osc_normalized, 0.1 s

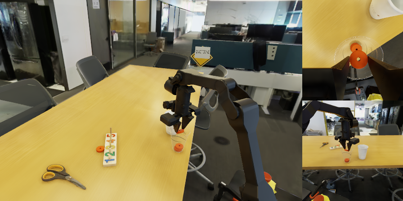R 371 -134 114, 1 -1 -100, -22 -97 1, 33. Camera 35 457 559, 59 -69 -42, -75 -66 3

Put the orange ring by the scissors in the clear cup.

[0.003, -0.001, -0.009, -0.002, 0.014, 0.000, 0.38]
